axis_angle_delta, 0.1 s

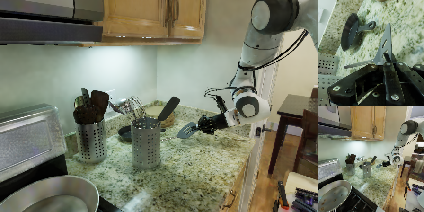R 556 -259 72, 85 32 -43, -22 -53 -82, 3. Camera 119 559 493, 60 -74 -32, -77 -63 1

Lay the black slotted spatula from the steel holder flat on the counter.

position: 0.1 -0.5 -1.6; rotation: 0.72 -0.09 -0.69 2.8; gripper: 0.0
